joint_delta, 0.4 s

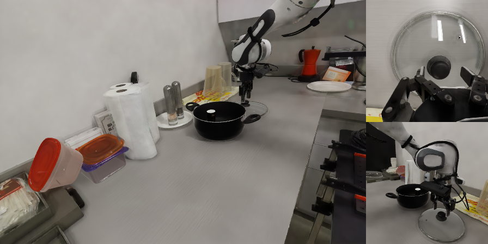R joints -24 47 -8 -85 6 132 -32, 614 -357 64, -2 1 -100, 1 100 1, 73. Camera 254 591 437, 60 -67 -44, -77 -62 -12

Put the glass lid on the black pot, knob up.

R496517504501505530491495
